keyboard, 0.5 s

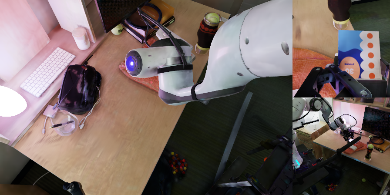R 152 646 495, 54 65 53, 71 0 -71, 73. Camera 804, 1 89 45, 100 -1 0

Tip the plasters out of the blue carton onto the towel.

> a28 f5 s47 k4 q1 j4
